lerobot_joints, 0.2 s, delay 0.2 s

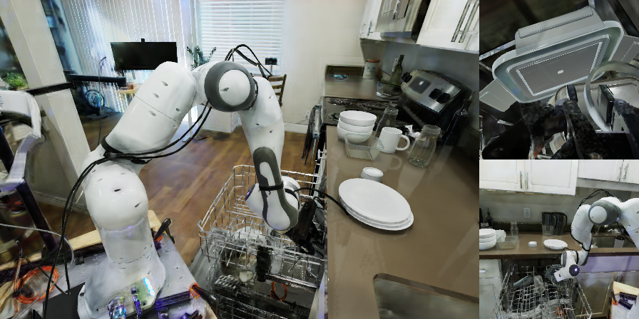R joints -1 40 -14 -123 -137 148 20, 557 -217 -203, 52 -58 -63, -85 -40 -34, 24. Camera -25 -506 484, 52 71 -48, 81 -59 2
{"j1.pos": -0.5, "j2.pos": 40.1, "j3.pos": -13.6, "j4.pos": -122.9, "j5.pos": -136.9, "j6.pos": 148.1, "j7.pos": 20.1, "grip.pos": 29}

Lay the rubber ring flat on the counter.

{"j1.pos": -1.1, "j2.pos": 42.5, "j3.pos": -13.8, "j4.pos": -120.4, "j5.pos": -136.8, "j6.pos": 149.0, "j7.pos": 19.1, "grip.pos": 28}
